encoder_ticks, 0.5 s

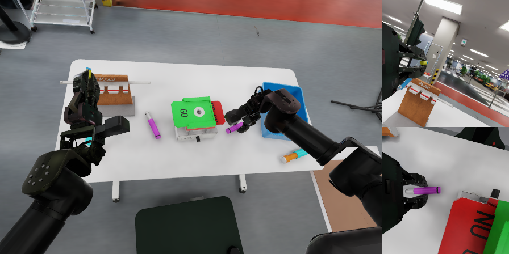R joints -44 -29 56 -68 38 11 76, 496 -226 14, 0 0 -100, 95 31 0, 24. L joints -3 62 -23 -115 -6 23 21, 589 344 318, 100 -5 0, -2 -41 -91, 14. Camera 176 188 850, 37 -21 -91, -16 -97 16
1546,1713,2686,1278,2480,2178,2916,24,2015,2752,1791,745,1976,2309,2286,14

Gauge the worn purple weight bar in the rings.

1546,1713,2686,1278,2480,2178,2916,0,2089,2757,1915,805,2166,2147,2275,0
